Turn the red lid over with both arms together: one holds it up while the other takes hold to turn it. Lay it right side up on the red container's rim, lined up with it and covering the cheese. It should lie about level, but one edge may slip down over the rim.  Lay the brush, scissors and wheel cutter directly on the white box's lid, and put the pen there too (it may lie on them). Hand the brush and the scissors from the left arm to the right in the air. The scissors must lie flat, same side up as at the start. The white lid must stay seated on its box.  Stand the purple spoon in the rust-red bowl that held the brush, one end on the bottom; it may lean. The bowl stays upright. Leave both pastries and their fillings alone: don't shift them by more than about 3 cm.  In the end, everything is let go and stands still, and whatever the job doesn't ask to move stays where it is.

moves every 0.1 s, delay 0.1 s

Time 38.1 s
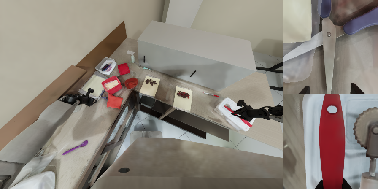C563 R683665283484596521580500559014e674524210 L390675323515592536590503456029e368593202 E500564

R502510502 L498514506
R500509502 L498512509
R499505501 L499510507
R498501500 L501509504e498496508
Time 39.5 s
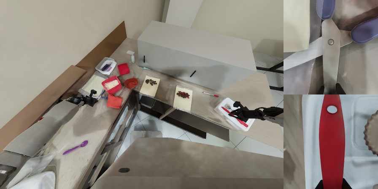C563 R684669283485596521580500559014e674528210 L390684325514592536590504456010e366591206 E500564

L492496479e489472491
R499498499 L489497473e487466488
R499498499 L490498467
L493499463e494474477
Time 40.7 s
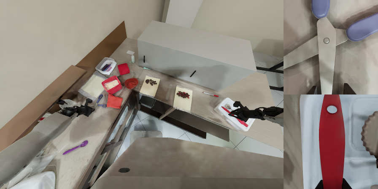C563 R684669284485596522580499559014e674528210 L386684305514592535590503456026e364581191 E500564

L500498500
L500497501
L500497501
L500488500
L500479500
L503477503499503499500e503500493
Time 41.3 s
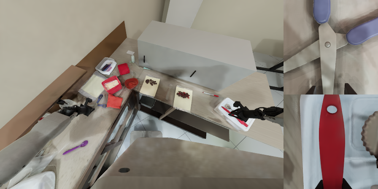C563 R684669284485596522580499559014e674528210 L385678307513592537590505456026e364581191 E500564

L507485501498505499500e503504496
L506488504499504499500
L505487506500503499500
L502488506500503500500e502503500
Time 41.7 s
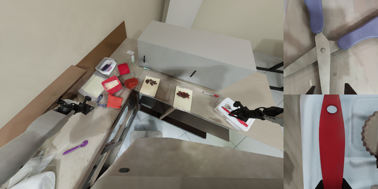C563 R684669284485596522580499559014e674528210 L388674307517592534587502450026e364581190 E500564

L501490505500503500500e504506498
L502493503
L503493503500502499540
L503493503500503499540
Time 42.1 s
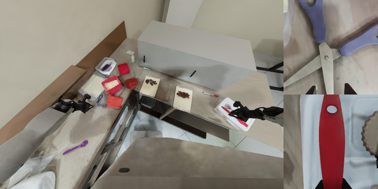C563 R684669284485596522580499559014e674528210 L389671309518592533585502447039e365582191 E500564

L502492504500503500540e502504501
L500493504500502500528e503506499
L501496503501500499517
L501498501501499499506
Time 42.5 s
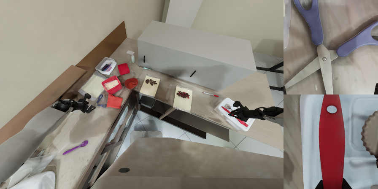C563 R684669284485596522580499559014e674528210 L389670310519593533583502444087e365583191 E500564

hold
hold
hold
hold
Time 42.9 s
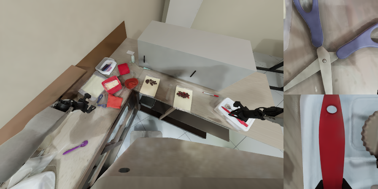C563 R684669284485596522580499559014e674528210 L389670310520592533583502445087e365584191 E500564

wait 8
L501508504
L501518508499501500500
L501513508
L497505513
L497503515
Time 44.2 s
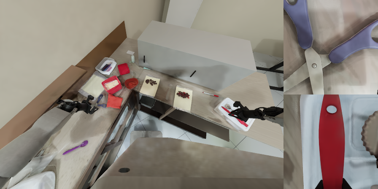C563 R684669284485596522580499559014e674528210 L390677311520593531583501444087e366586194 E500564

L501503511
L500504507
L500506505
L501507505
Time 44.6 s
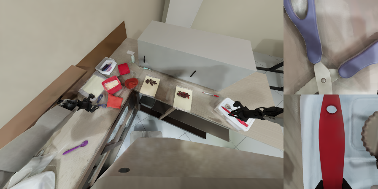C563 R684669284485596522580499559014e674528210 L391680313520593531583501444087e366587197 E500564

L500501506e497495508
L499501505e496493508
L498503502
L497502502
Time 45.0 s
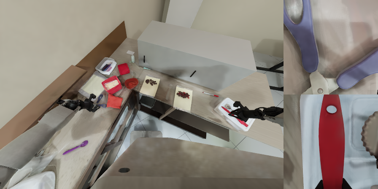C563 R684669284485596522580499559014e674528210 L392682314520593531583501444087e365587199 E500564

L498501503
L499503502
L499503501
Le498495503
